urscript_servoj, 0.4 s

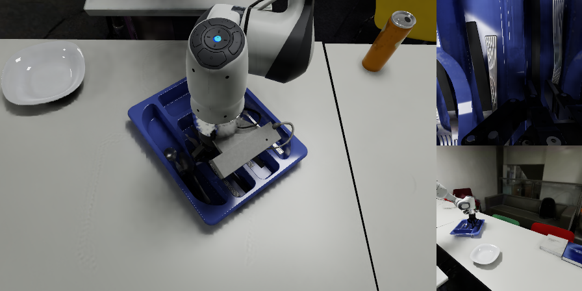R joints 42 55 -38 -93 44 133 129, 667 112 20, 0 0 -100, 58 -81 0, 16. Camera 937 108 610, -45 1 -89, 1 100 1
servoj([0.7324, 0.9581, -0.6626, -1.6250, 0.7710, 2.3204, 2.2571])
rq_move(209)

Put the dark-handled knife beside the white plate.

servoj([0.7241, 0.9724, -0.6549, -1.6126, 0.7717, 2.3218, 2.2600])
rq_move(211)
